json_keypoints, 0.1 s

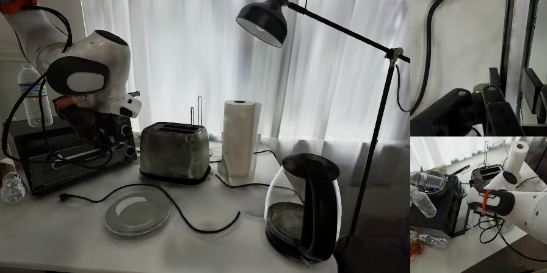R 499 184 146, 15 40 -91, 31 85 43, 25. Camera 47 -304 403, 90 30 -33, 32 -95 2
{"arm": {"points": [480.9, 136.2, 254.9, 492.0, 164.7, 136.7, 505.8, 203.2, 155.9]}}

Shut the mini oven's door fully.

{"arm": {"points": [486.0, 198.8, 299.2, 487.4, 203.4, 177.3, 503.4, 244.1, 187.2]}}
